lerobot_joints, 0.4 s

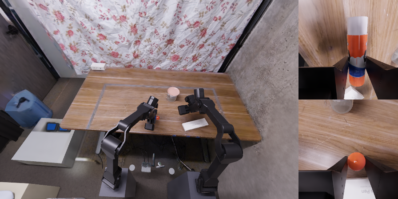R joints 3 105 82 -39 -6 -11, 447 -206 114, 46 13 -88, 28 -96 1, 22. L joints -27 108 77 -33 6 -107, 387 31 73, 33 -29 -90, 91 -13 38, 23. Camera -61 68 856, 62 1 -79, 4 -100 3
{"right_j1.pos": 3.2, "right_j2.pos": 105.1, "right_j3.pos": 82.1, "right_j4.pos": -39.1, "right_j5.pos": -5.6, "right_j6.pos": -11.2, "right_grip.pos": 25, "left_j1.pos": -26.9, "left_j2.pos": 107.6, "left_j3.pos": 76.5, "left_j4.pos": -33.3, "left_j5.pos": 6.3, "left_j6.pos": -107.3, "left_grip.pos": 26}

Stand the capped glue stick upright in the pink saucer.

{"right_j1.pos": 11.3, "right_j2.pos": 103.7, "right_j3.pos": 89.2, "right_j4.pos": -49.2, "right_j5.pos": -10.3, "right_j6.pos": -20.4, "right_grip.pos": 0, "left_j1.pos": -26.9, "left_j2.pos": 100.7, "left_j3.pos": 61.7, "left_j4.pos": -10.7, "left_j5.pos": 9.7, "left_j6.pos": -80.4, "left_grip.pos": 0}
